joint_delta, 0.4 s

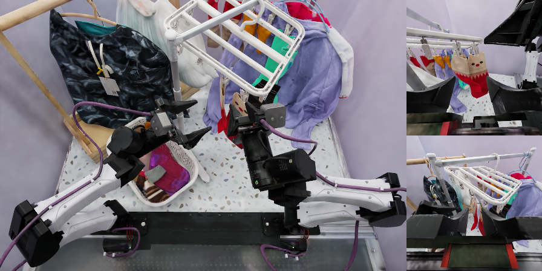R joints 82 60 61 37 68 -32, 194 -79 456, 96 19 22, 21 -98 -6, 33. L joints -42 56 39 39 22 3, 220 21 378, 39 -85 35, -87 -47 -18, 81. Camera -165 16 957, 49 -1 -87, 0 -100 1

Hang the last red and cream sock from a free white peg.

done
